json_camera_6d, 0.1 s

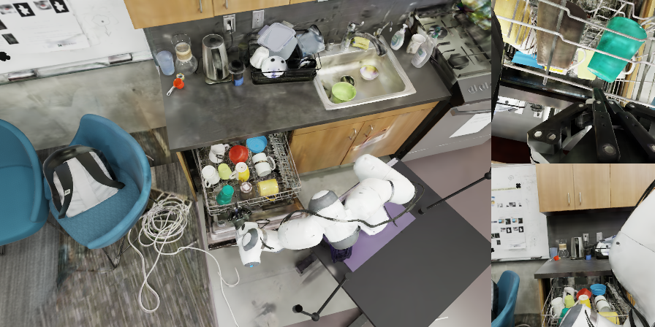R -45 216 1625, -21 -68 70, -92 38 8, 0. Camera 1436, 0 -45 -89
{"arm": {"position": [-0.045, 0.216, 1.625], "rotation": [0.320, 0.632, 0.705, -0.923, 0.377, 0.082], "gripper": 0.000}}

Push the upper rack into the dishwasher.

{"arm": {"position": [-0.049, 0.170, 1.655], "rotation": [0.322, 0.632, 0.705, -0.922, 0.378, 0.083], "gripper": 0.000}}
